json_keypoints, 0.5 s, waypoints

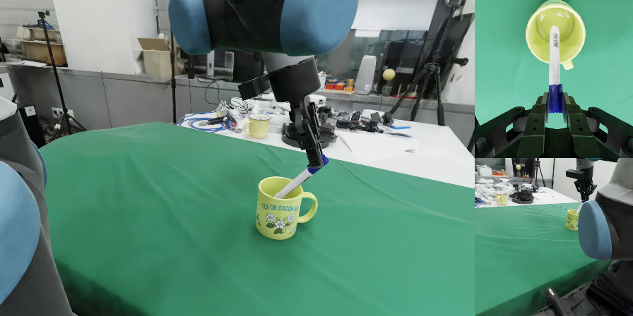R 405 -170 177, 3 -40 -92, 100 7 0, 16. Camera -22 -206 352, 83 36 -42, 41 -91 4
{"arm": {"points": [401.2, -121.7, 287.0, 387.1, -171.0, 177.0, 423.4, -168.3, 177.2]}}

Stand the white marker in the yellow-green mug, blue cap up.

{"arm": {"points": [400.5, -91.3, 253.7, 395.1, -152.7, 150.3, 415.5, -151.1, 150.3]}}
